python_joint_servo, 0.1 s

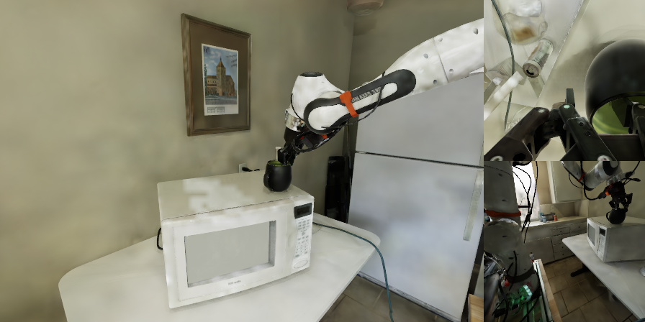R joints 0 8 1 -103 -18 131 11, 693 -37 403, 34 -22 -91, 7 97 -21, 44. Camera 221 721 624, 67 -71 -23, -73 -68 -1
arm.servo_j([-0.007, 0.137, 0.018, -1.799, -0.313, 2.295, 0.188])
arm.gripper.move(0.044)

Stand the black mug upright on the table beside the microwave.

arm.servo_j([-0.002, 0.157, 0.011, -1.786, -0.345, 2.317, 0.217])
